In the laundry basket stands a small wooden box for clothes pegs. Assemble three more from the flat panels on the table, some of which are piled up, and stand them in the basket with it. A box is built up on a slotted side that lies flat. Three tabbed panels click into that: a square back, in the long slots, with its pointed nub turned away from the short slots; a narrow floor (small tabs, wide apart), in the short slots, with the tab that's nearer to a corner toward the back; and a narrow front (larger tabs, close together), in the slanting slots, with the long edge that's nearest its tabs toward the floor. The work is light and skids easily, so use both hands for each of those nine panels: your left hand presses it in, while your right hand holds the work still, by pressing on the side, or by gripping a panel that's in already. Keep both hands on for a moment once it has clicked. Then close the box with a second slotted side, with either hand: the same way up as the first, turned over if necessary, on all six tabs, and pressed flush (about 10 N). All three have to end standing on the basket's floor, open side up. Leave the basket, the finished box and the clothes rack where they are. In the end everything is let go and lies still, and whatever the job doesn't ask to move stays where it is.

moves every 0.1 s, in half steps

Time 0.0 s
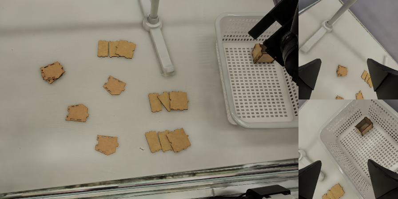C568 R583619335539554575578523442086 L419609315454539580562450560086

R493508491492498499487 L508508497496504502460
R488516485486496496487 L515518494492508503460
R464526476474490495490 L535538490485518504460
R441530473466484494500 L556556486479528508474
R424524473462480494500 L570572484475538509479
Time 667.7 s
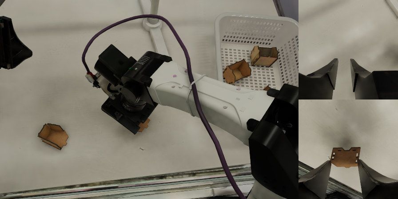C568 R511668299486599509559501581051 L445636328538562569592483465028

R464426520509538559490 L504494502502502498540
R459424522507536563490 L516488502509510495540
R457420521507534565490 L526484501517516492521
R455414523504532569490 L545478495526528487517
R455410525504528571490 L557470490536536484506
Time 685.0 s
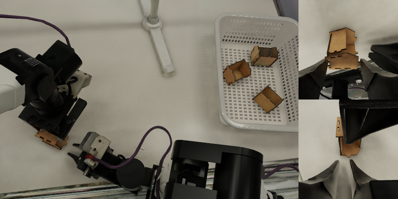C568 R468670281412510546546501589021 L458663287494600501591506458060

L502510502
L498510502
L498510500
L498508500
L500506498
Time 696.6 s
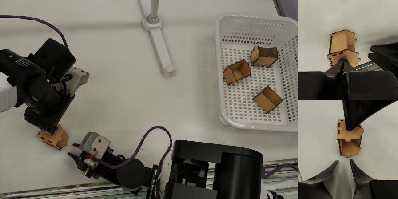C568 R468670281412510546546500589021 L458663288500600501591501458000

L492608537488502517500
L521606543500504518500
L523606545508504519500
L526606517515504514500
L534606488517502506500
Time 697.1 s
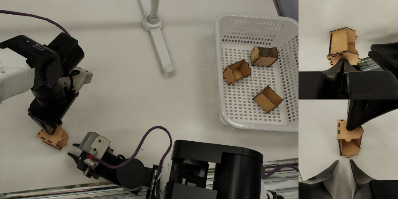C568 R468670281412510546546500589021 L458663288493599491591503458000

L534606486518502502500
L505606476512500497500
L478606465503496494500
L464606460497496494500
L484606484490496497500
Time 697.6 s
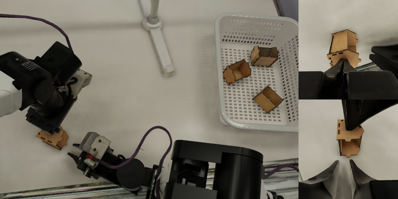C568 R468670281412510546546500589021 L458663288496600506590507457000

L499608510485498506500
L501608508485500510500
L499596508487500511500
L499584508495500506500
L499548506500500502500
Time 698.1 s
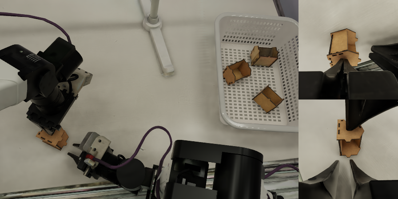C568 R468670281412510546546500589021 L458663288494600500590506457000

L499514506
L501484506502500500500
L500460502
L500456500
L500452502
L498466498
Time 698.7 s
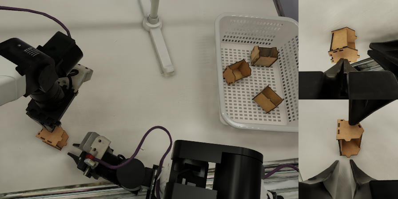C568 R468670281412510546546500589021 L458659289494600500590506457000

L497476494
L498480496
L500482500
L500482502
L502484502
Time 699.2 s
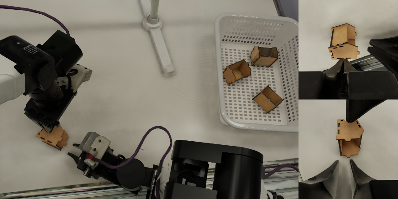C568 R468670281412510546546500589021 L458658288493600498590506457000

L500488502
L500492500
hold
hold
hold
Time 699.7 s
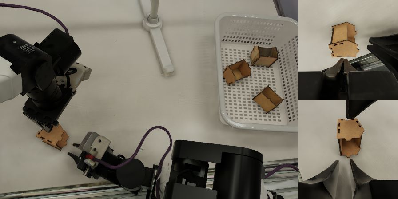C568 R468670281412510546546500589021 L458657288493600499590506457000

hold
L501504506502500498500
L503508508
L505518507504502496500
L506528503
L506536501502504498500
L501542494
L499538494498504502500
L499534494
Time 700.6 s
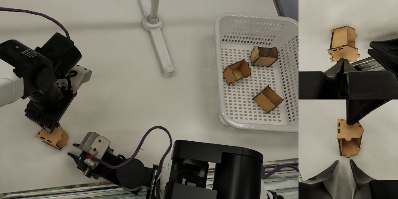C568 R468670281412510546546500589021 L458660288494600501590505457000

L499528494
L499526494
L499524492
L499522494
L499536494
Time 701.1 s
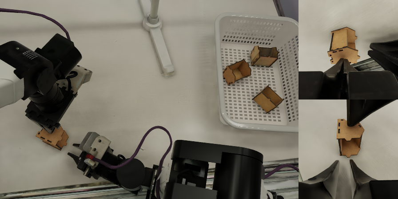C568 R468670281412510546546500589021 L458661288495600501590505457000

L499550494496504504500
L497576494493502505500
L498594500495502506500
L498602500493502505500
L500612504495502506500
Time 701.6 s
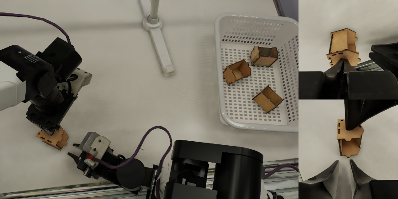C568 R468670281412510546546500589021 L458663288494600501590505457000

L500624504495502506500
L486622480495502506500
L471622456497502506500
L467622486497502506500
L464622518493502507500
L465622528485504512500
L494622532487504513500
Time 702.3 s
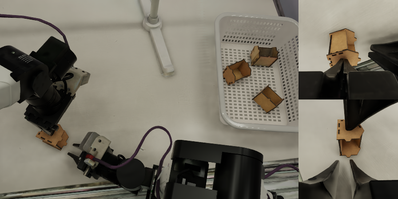C568 R468670281412510546546500589021 L458663288499600500590501457000

L524622539496506516500
L526622541504506515500
L529620513509504511500
L536620484514502502500
L536620482514500498500
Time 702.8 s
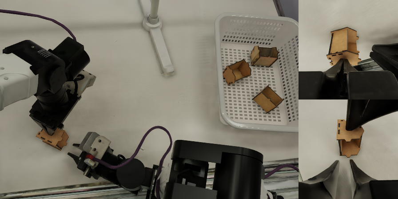C568 R468670281412510546546500589021 L458663288487599498588510454000

L505620474509498493500
L478622463497496490500
L468622458493494489500
L467622488487496494500
L464622516482498502500
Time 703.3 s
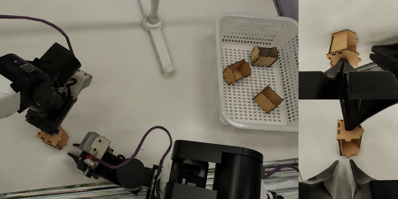C568 R468670281412510546546500589021 L458663287496600506589506456000

L465622526481500506500
L494622534487500511500
L524622539496504514500
L524620541502504514500
L529620513509502511500
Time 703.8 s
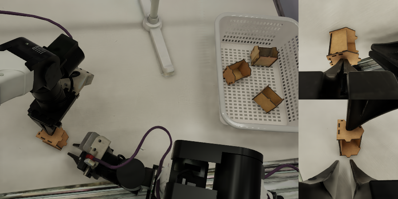C568 R468670281412510546546500589021 L458663288492599493590504456000

L536620484514502502500
L536620482514500498500
L505620474509498493500
L478620463497494490500
L468620458493494491500
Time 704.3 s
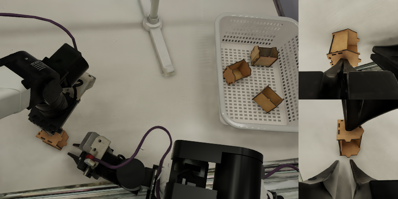C568 R468670281412510546546500589021 L458663287491599507588511454000

L467622488487496494500
L464622518482498502500
L465622526481500506500
L494622532487502513500
L524620539496504514500
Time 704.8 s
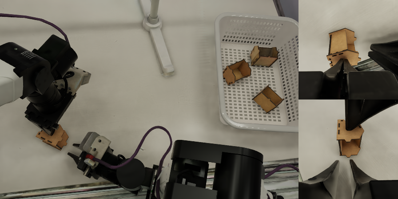C568 R468670281412510546546500589021 L458663288497600496590501457000

L524620541502504514500
L529620513509502511500
L536620484514502502500
L536620482514500498500
L505620474509498493500
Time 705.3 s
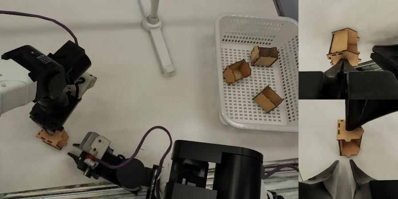C568 R468670281412510546546500589021 L458663288487599502588512454000

L478620463497494490500
L468620458493494491500
L486620482487496494500
L501622506482498502500
L502610504481498506500
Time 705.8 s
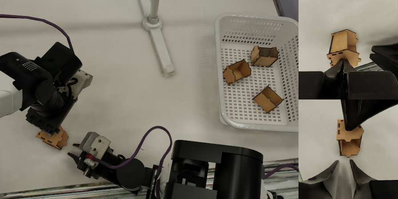C568 R468670281412510546546500589021 L458663288493600504589508455000

L500598504485500506500
L502562504494500501500
L502526502496500498500
L504494502
L502464498496500496500
L502458498
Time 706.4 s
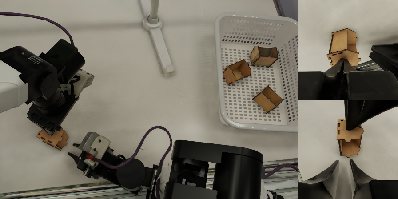C568 R468670281412510546546500589021 L458662288492600502589508455000

L502452498
L499466494
L497480490
L497488492
L500492496
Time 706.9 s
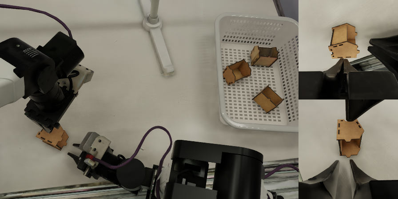C568 R468670281412510546546500589021 L458658288492600501589507455000

L500492498
L502492500
L502494500
L502496500
hold
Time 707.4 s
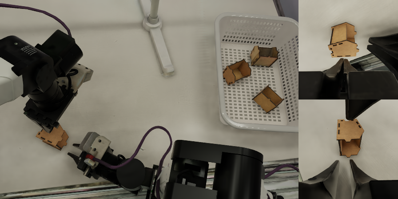C568 R468670281412510546546500589021 L458657288493600500589506455000

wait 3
L502504504
L501508506504500498500
L501518508
L497528506
L496536504
L492544497498502502500
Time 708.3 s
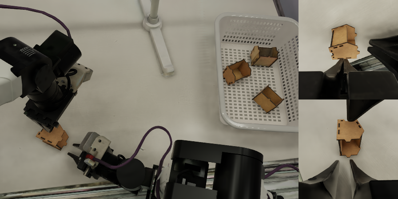C568 R468670281412510546546500589021 L458658288494600501589505455000

L494540495
L496534496
L496530496
L497526494
L496524496
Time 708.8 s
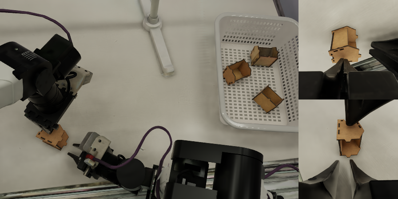C568 R468670281412510546546500589021 L457660288495600501589505454000

L498522496
L496536496
L497550494496500504500
L496574496493500505500
L498592500493500505500
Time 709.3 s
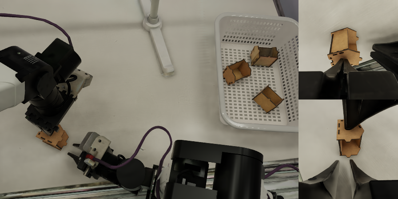C568 R468670281412510546546500589021 L457663287494600501589505454000

L498596502495500506500
L500606504495500506500
L499616506497500506500
L486616482497500506500
L473616457497500506500
L467616488497500506500
L464616518493500507500
L463616528485500512500
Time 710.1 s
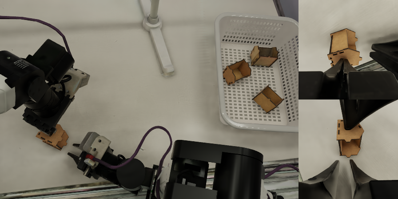C568 R468670281412510546546500589021 L457663287500600504589502455000

L494616534488500517500
L524616541498504520500
L523616543506504519500
L528614515512502515500
L536614486515502506500
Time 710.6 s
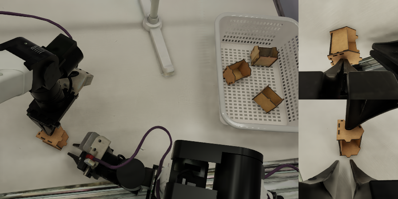C568 R468670281412510546546500589021 L457663288493599492589503455000

L536614484516500502500
L505614474510498497500
L478614463499496494500
L468616460495496493500
L467616488488496497500
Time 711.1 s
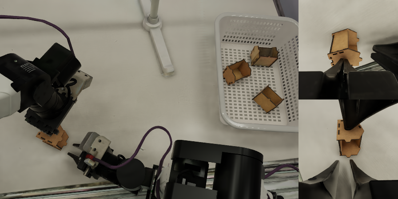C568 R468670281412510546546500589021 L457663287496600507589507454000

L464616518483498504500
L465616526483498510500
L494616534488502517500
L524616541498504520500
L523614543504504519500
